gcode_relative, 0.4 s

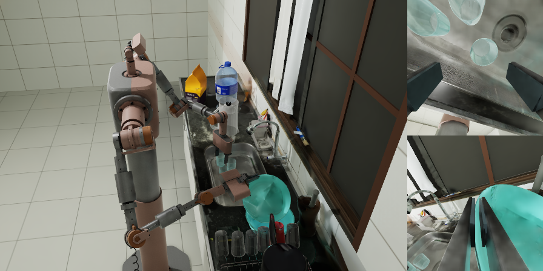R 527 -342 356, 94 34 1, 32 -89 -32, 4. L 452 90 142, -2 0 -100, 45 -89 -1, 78. Camera 111 -1550 1445, 12 82 -56, 99 -14 0

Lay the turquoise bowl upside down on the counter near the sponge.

T1 G91 G1 X-40.6 Y-9.1 Z29.4 A14.1 B-3.8 C-0.6 S0.0
